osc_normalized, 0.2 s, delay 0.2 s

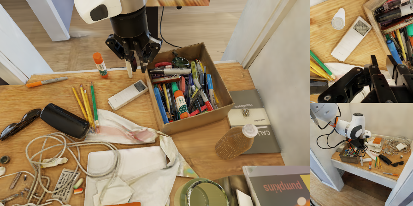R 616 -1 151, 13 9 -99, 24 96 12, 22. Camera 928 43 553, -45 0 -89, -1 100 0

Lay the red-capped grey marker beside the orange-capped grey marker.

[0.046, 0.178, -0.018, 0.010, -0.012, 0.146, 0.49]
